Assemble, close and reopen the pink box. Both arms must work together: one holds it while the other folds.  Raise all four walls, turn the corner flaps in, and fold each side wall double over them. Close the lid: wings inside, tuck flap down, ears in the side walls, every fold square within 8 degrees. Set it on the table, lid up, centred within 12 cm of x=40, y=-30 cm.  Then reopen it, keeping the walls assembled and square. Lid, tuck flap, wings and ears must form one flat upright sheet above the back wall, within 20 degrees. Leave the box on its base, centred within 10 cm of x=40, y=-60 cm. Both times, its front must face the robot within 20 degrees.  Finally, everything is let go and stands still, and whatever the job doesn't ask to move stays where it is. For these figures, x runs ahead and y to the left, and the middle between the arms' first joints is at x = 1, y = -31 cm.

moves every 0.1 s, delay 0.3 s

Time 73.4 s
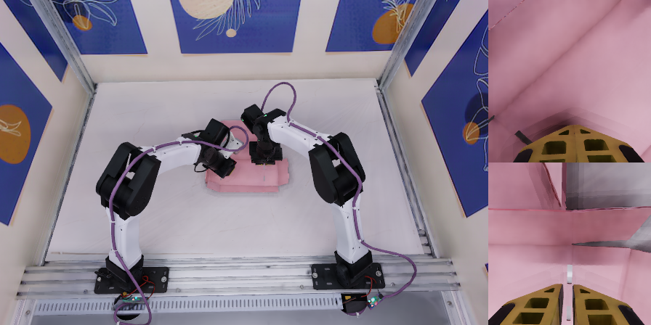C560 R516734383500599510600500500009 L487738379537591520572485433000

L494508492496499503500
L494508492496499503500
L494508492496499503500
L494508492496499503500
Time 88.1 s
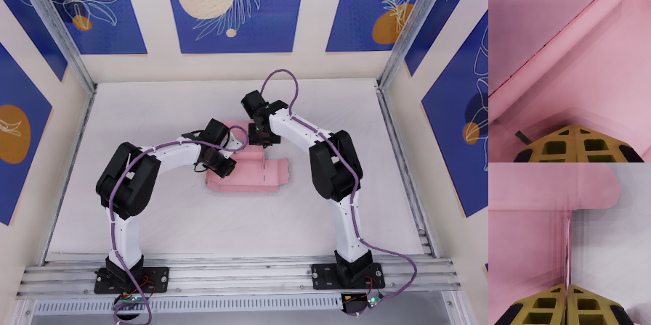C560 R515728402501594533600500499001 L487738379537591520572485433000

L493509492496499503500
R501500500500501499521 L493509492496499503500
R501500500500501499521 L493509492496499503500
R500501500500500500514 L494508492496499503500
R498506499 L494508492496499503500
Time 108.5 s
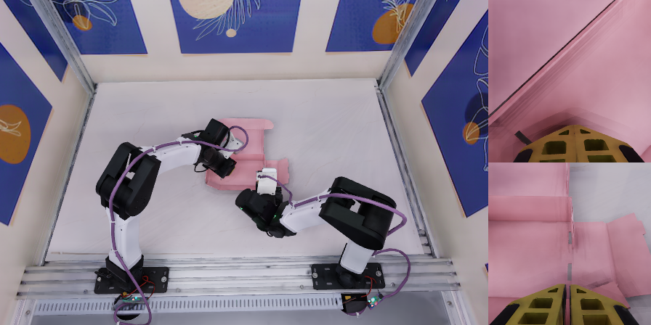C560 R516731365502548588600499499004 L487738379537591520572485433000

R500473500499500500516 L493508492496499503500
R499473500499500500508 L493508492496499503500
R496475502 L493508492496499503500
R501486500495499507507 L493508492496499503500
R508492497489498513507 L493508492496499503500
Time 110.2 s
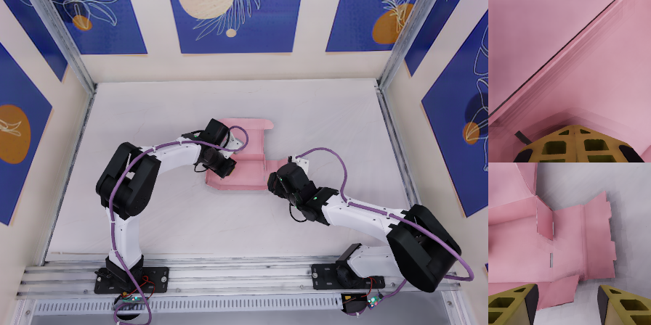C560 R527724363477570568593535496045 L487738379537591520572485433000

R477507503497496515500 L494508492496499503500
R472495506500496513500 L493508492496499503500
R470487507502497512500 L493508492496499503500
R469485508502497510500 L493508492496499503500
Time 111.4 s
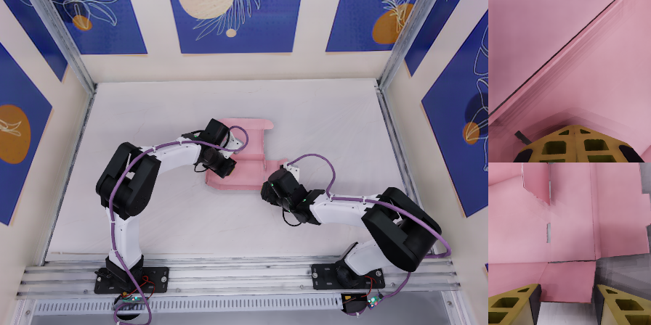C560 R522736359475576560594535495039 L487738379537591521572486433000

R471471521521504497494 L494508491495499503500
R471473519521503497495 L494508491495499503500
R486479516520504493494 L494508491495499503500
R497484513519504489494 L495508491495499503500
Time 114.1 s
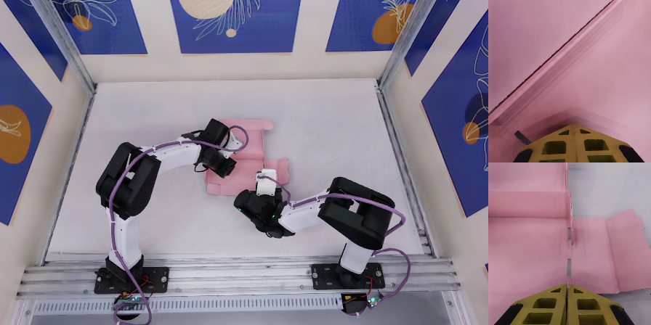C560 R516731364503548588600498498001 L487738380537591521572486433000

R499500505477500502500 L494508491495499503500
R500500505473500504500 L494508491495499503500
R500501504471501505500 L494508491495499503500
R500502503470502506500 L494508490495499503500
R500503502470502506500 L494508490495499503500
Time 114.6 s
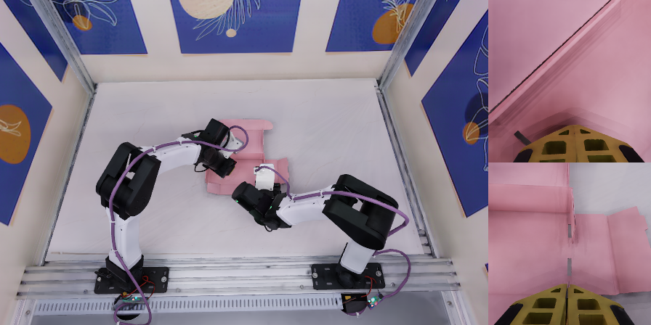C560 R515731366504559581600494499001 L487738380537590521573486433000

R500503502471502505500 L494508490495499503500
R499505501471502504500 L494508490495499503500
R499506501471501504500 L494509490495499503500
R499506500471501504500 L494509490495499503500
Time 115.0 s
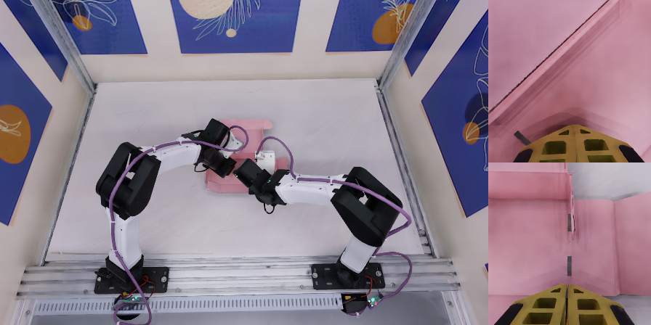C560 R516731368504579561600496499001 L487738380537590521573486433000

R499506500471501504500 L494509490495499503500
R499506499471501503500 L494509490495499503500
R499506499471501503500 L494509490495499503500
R498505497480501503500 L494508490495499503500
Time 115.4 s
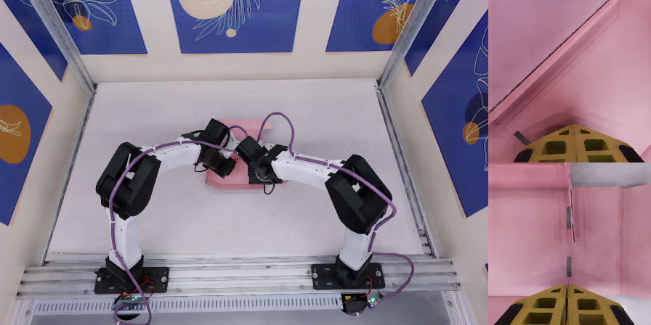C560 R516732370503593536600497499001 L487738380537590521573486433000

R498503495488502503500 L494509490495499503500
R498501494494502503500 L494509490495499503500
R498501495495502503500 L494509490495499503500
R497501496495502503500 L494508490495499503500
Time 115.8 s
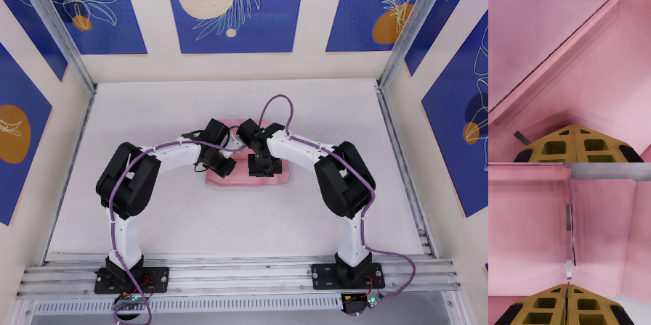C560 R516734372503599514600497499001 L487738380537590521573486433000

R497501496495502503500 L494508490495499503500
R497501496496502502500 L494509490495499503500
R497500496497501502500 L494508490495499503500
R497500496 L494508490495499503500
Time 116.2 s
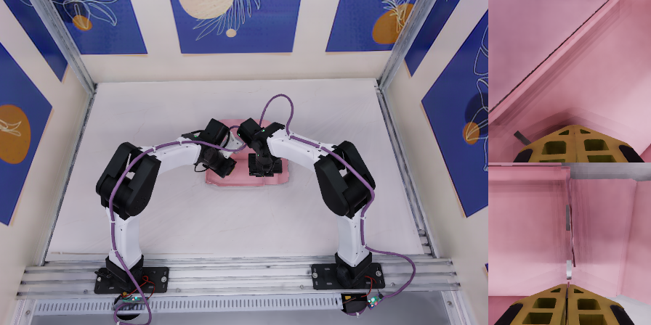C560 R516734372502599512600498499001 L487738380537590521573486433000

R498500496 L494509490495499503500
R498500496 L494508490495499503500
R499500497 L494508490495499503500
R499500497 L494508490495499503500
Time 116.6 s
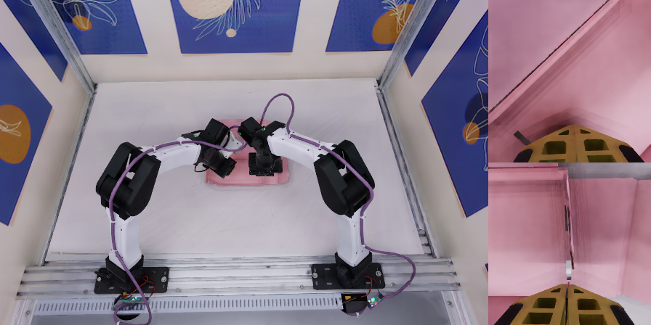C560 R516734372501599511600499498001 L487738380537590521573486433000

R499500498 L494508490495499503500
R499500498 L494508490495499503500
R499500498 L494508490495499503500
R499500498 L494508490495499503500
L494508490495499503500
L494508490495499503500
L494508490495499503500
R500500499500500500514 L494508490495499503500
R500500499500500500509 L494508490495499503500
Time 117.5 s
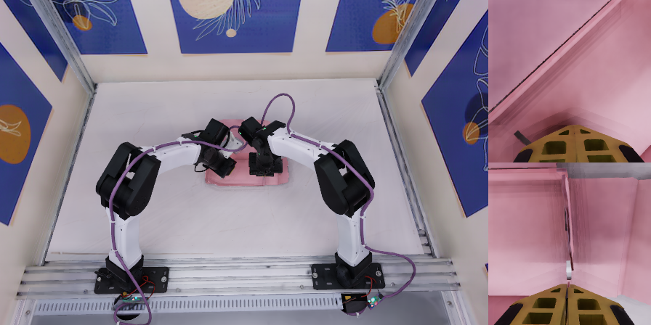C560 R516734372501600510600500497001 L487738380537590521573486433000

L494508490495499503500
R504500502 L494508490495499503500
R505500502502500497500 L494508490495499503500
R505500502 L494508490495499503500
R504500502 L494508490495499503500
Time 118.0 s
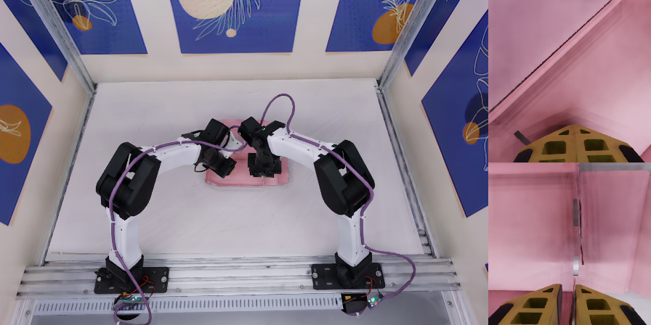C560 R514734371498600508600502497010 L487738380537590521573486433000

R504499500508500497500 L494508490495499503500
R503499499515500497500 L494508490495499503500
R503498497522500498500 L494508490495499503500
R500492502527501500500 L494508490495499503500
R497488510530502502500 L494508490495499503500
R495487514532503503500 L494508490495499503500
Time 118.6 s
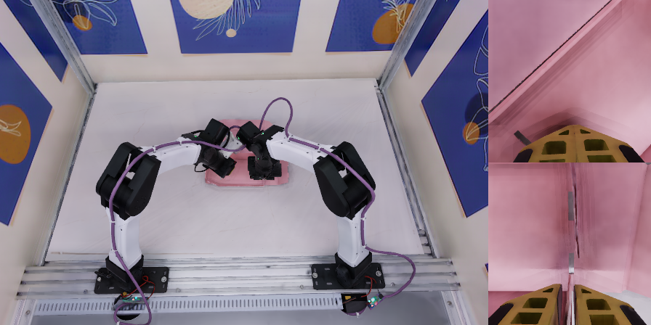C560 R516735368503599512600498498010 L487738380537590521573486433000

R496488514532503503500 L494508490495499503500
R497488513532503503500 L494508490495499503500
R496485514533503504500 L494508490495499503500
R496484514533503504500 L494508490495499503500
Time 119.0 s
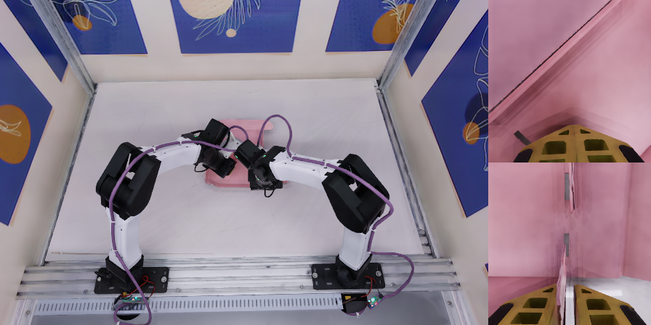C560 R516735365504594533600495500010 L487738380537590521573486433000

R496483515526504505500 L494508490495499503500
R496483516519504505500 L494508490495499503500
R497483516514504506500 L494508490495499503500
R499486512510503505500 L494508490495499503500
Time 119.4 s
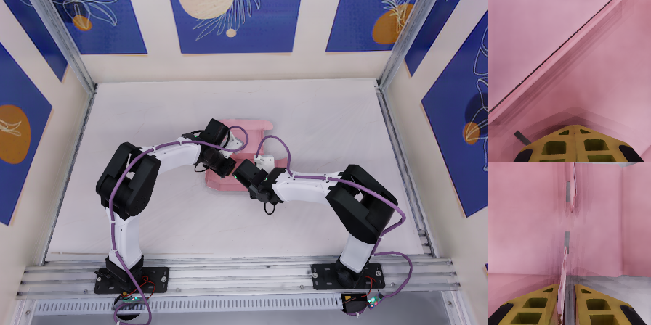C560 R516736363505584554600493501010 L487738380537590521573486433000

R500489509508503504500 L494508490495499503500
R501490507507502504500 L494508490495499503500
R501492506506502503500 L494508490495499503500
R500495504504501502500 L494508490495499503500
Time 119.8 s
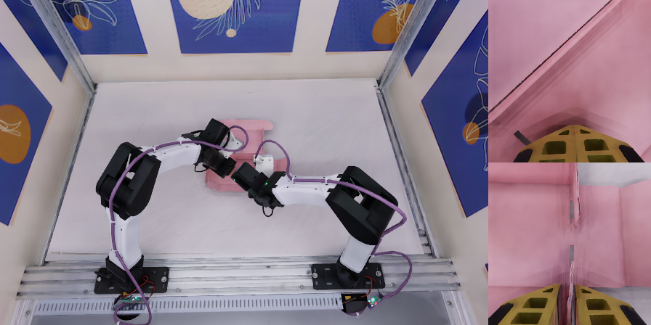C560 R515734366504579561600495499010 L487738380537590521573486433000

R499497503 L494508490495499503500
L494508490495499503500
L494508490495499503500
R501501499 L494508490495499503500
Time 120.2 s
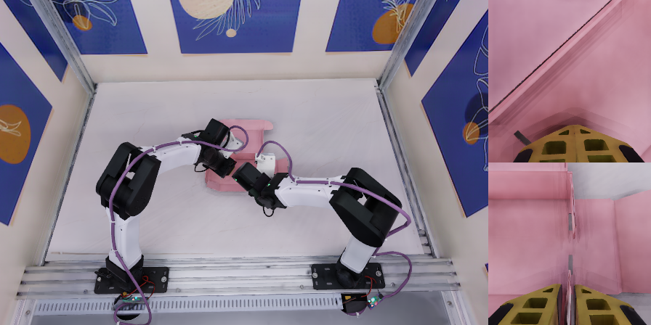C560 R515732367503575566600498497010 L487738380537590521573486433000

R501501499 L494508490495499503500
L494508490495499503500
L494508490495499503500
L494508490495499503500
R501501497507500500500 L494508490495499503500
R501500496515500499500 L494508490495499503500
R500499494522499499500 L494508490495499503500
R495493498527499501500 L494508490495499503500
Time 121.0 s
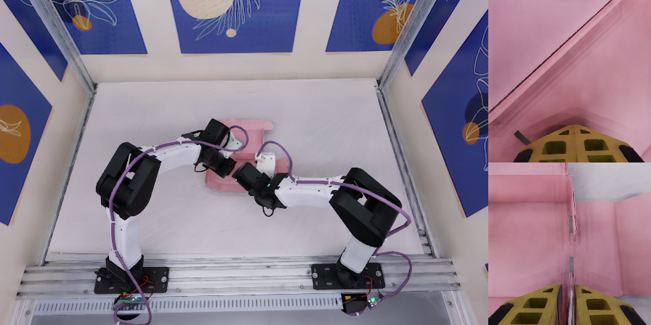C560 R515731368503575566600498497010 L487738380537590521573486433000

R494488503530500502500 L494508490495499503500
R493485505531501502500 L494508490495499503500
R493488506523501502500 L494508490495499503500
R495492506515501501500 L494508490495499503500
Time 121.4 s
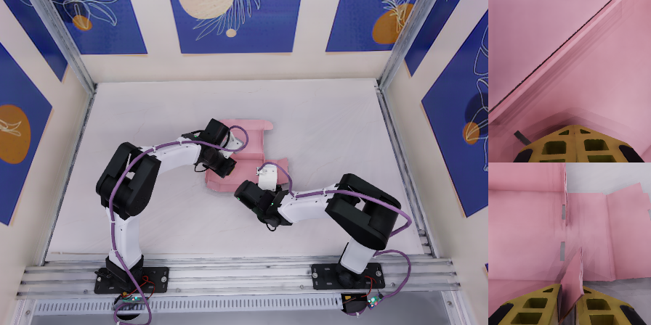C560 R517734363503562578600496499010 L487738380537590521573486433000

R496493507508501501500 L494508490495499503500
R497497504505501499500 L494508490495499503500
R499502502502500497500 L494508490495499503500
R499504501501499496500 L494508490495499503500
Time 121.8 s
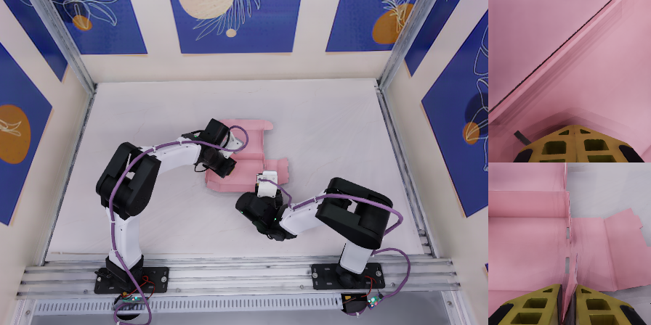C560 R516731364502545589600500498010 L487738380537590521573486433000

R499505500500499497500 L494508490495499503500
R499504499 L494508490495499503500
R499502499 L494508490495499503500
L494508490495499503500
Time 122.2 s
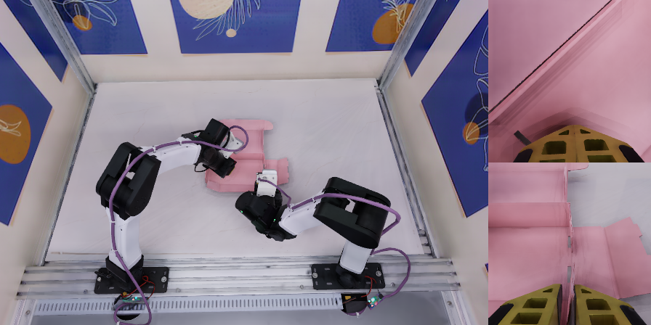C560 R516730365503542591600500497010 L487738380537590521573486433000

L494508490495499503500
L494508490495499503500
L494508490495499503500
R500501500500500500495 L494508490495499503500
R500501500500500500495 L494508490495499503500
R500500500500500500495 L494508490495499503500
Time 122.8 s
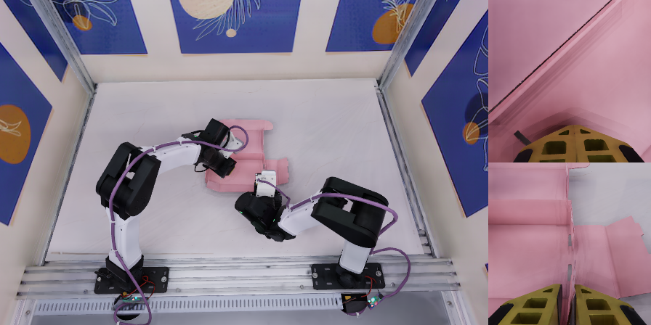C560 R515731365503542591600499498010 L487738380537590521573486433000

L494508490495499503500
L494508490495499503500
L494508490495499503500
L494508490495499503500
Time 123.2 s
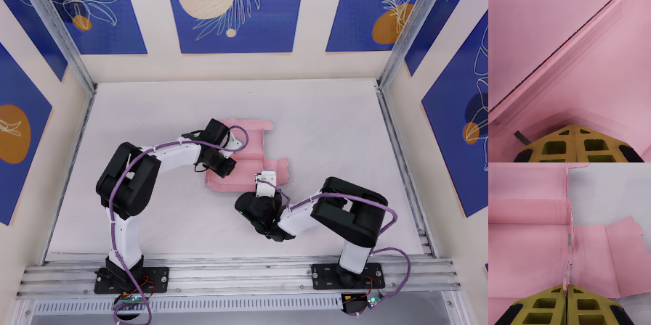C560 R515731365503542591600498498001 L487738380537590521573486433000

R500500502492500500507 L494508490495499503500
R500500504484500501500 L494508490495499503500
R499500506477500501500 L494508490495499503500
R499501506473499503500 L494508490495499503500
R499501506471500504500 L494508490495499503500
R499501504470500504500 L494508490495499503500
R499502503470501505500 L494508490495499503500
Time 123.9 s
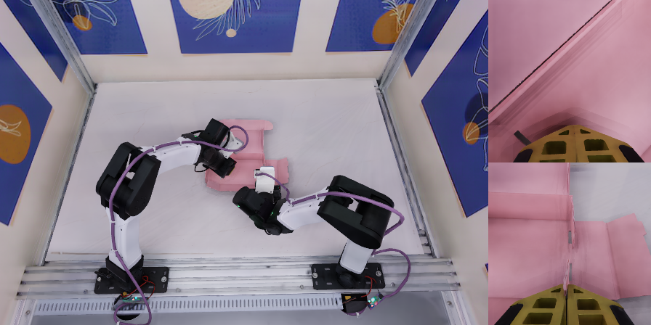C560 R515731366504552586600495498001 L487738380537590521573486433000

R499502502470501505500 L494508490495499503500
R499502501471501504500 L494508490495499503500
R499503501471501504500 L494508490495499503500
R498503500471500504500 L494508490495499503500
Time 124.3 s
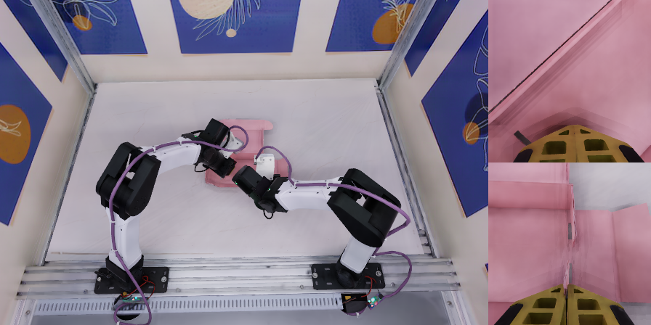C560 R515731369504572569600496499001 L487738380537590521573486433000

R498503500471500503500 L494508490495499503500
R498502499471500503500 L494508490495499503500
R498502499471499503500 L494508490495499503500
R497502499471499504500 L494508490495499503500
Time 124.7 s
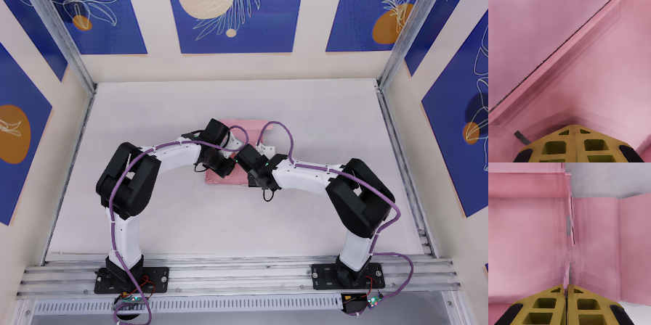C560 R516733371504588547600497497001 L487738380537590521573486433000

R497502498471499504500 L494508490495499503500
R497500496479499504500 L494508490495499503500
R497498495487499504500 L494508490495499503500
R497497494493500504500 L494508490495499503500
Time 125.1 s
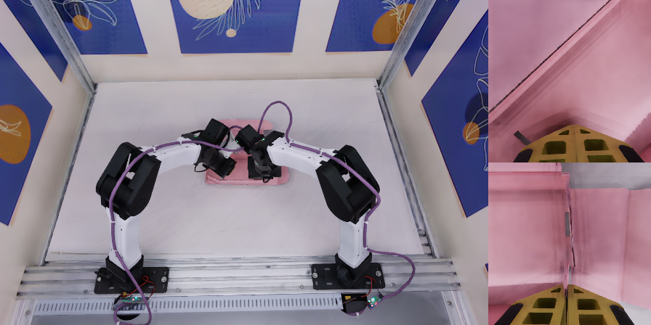C560 R516734373504598521600496497001 L487738380537590521573486433000

R496496496495500504500 L494508490495499503500
R496496496495501504500 L494508490495499503500
R496496496495501504500 L494508490495499503500
R497496496495501503500 L494508490494499503500
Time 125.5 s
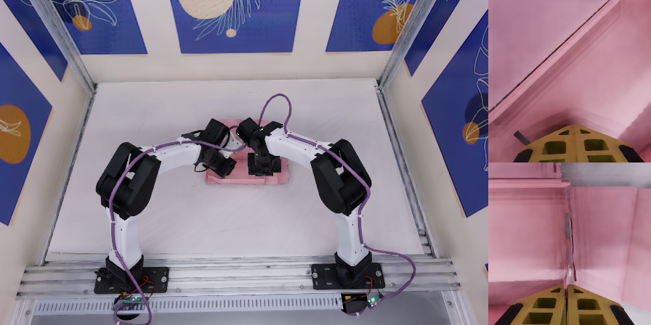C560 R516735373504599512600496498001 L487738380537590521573486433000

R497496496497500503500 L494508490495499503500
R497496496498500502500 L494508490495499503500
R498497497 L494508490495499503500
R498497497 L494508490495499503500
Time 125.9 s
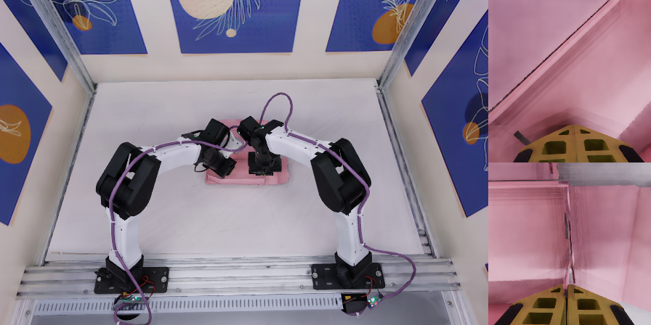C560 R516735373502600509600498497001 L487738380537590521573486433000

R498497498 L494508490494499503500
R498497498 L494508490495499503500
R498498498 L494508490495499503500
R498498498 L494508490495499503500
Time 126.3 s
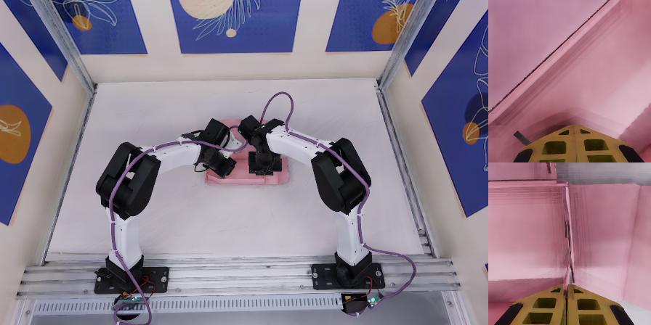C560 R516735373502600508600498497001 L487738380537590521573486433000

R499498499 L494508490495499503500
R499499499 L494508490495499503500
R499499499 L494508490495499503500
R499499499 L494508490495499503500
L494508490495499503500
L494508490495499503500
L494508490495499503500
L494508490495499503500
L494508490495499503500
L494508490495499503500
R499499500497500500500 L494508490495499503500
R499500500494500500500 L494508490495499503500
R499500501495500500500 L494508490495499503500
R500504502496500500500 L494509490494499503500
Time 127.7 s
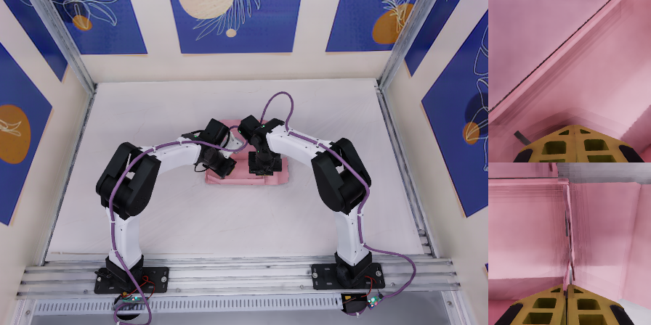C560 R516734373502600507600499497001 L487738380537590521573486433000

R500507502497500501515 L494509490494499503500
R500508503497500501515 L494509490494499503500
R502508505498500499510 L494508490495499503500
R506509506499500497500 L494508490495499503500
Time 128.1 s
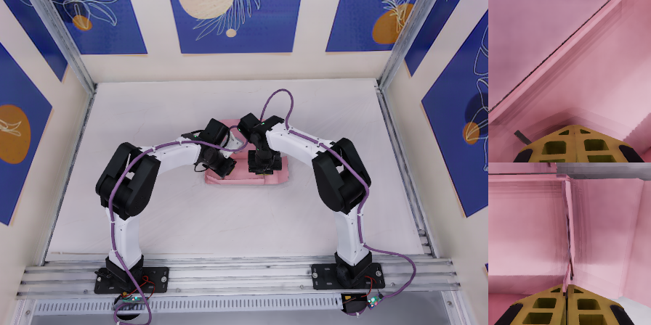C560 R515732372501600505600499497003 L487738380537591521573486433000

R509510505499500495500 L494508490495499503500
R509511502499500495500 L494508490495499503500
R509486502499500496500 L494508490495499503500
R508459502500501497500 L494508490495499503500
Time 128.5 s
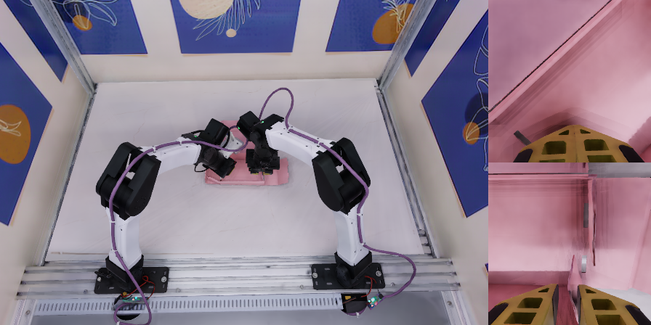C560 R513732372497600503600503498015 L487738380537591521573486433000

R506460503 L494508490495499503500
R508474498501500497500 L494508490495499503500
R519488494500501502500 L494508490495499503500
R527490497502501509500 L494508490495499503500
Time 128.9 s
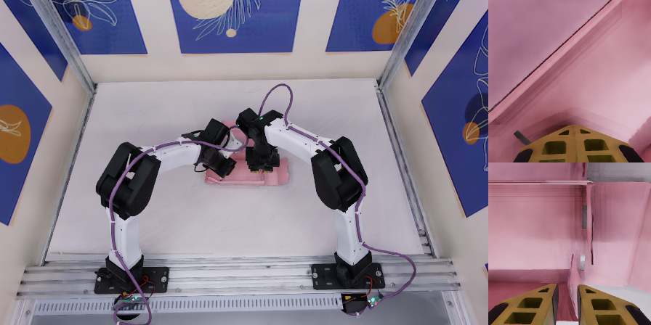C560 R512728374497600502600503498015 L487738380537591521573486433000

R531487501504501516507 L494508490495499503500
R524482508507501522507 L494508490495499503500
R515482512510499525507 L494508490495499503500
R510484511510498526500 L494508490495499503500
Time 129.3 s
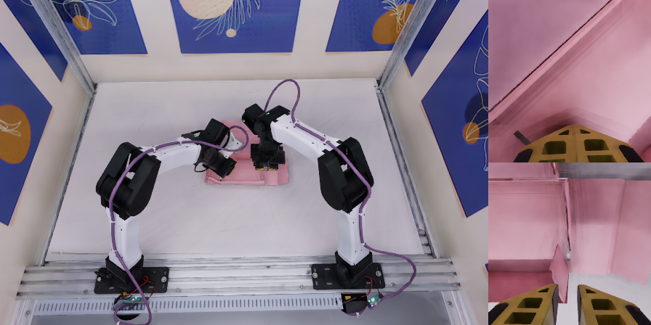C560 R519726372496600499600504496017 L487738380537591521573486433000

R510486510510498527506 L494508490495499503500
R510484511510498527505 L494508490495499503500
R509490510510498528505 L494508490495499503500
R506496509511497529500 L494508490495499503500
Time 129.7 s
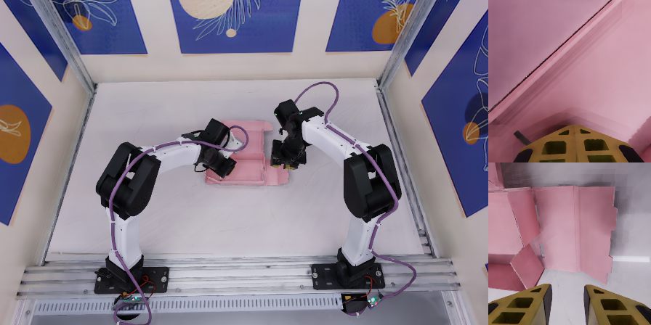C560 R529723374478597503597523492026 L487738380537591521573486433000

R504501506510497528505 L494508490495499503500
R501500507511497526500 L494508490495499503500
R498495509512497524500 L494508490495499503500
R494491508512496518500 L494508490495499503500
